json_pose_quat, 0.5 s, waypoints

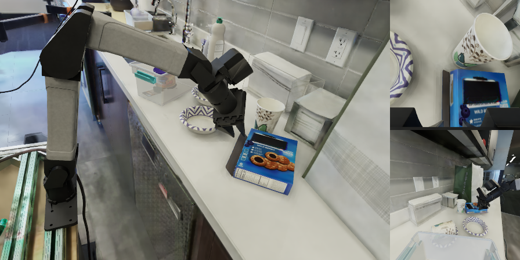R 467 -48 70, 67 19 -72, 64 -65 42, 28. Camera 111 -522 463, 35 75 -56, 92 -37 9
{"arm": {"position": [0.467, -0.048, 0.070], "rotation": [0.071, 0.830, 0.415, 0.366], "gripper": 0.028}}

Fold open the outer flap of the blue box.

{"arm": {"position": [0.462, -0.046, 0.028], "rotation": [0.043, 0.843, 0.423, 0.328]}}
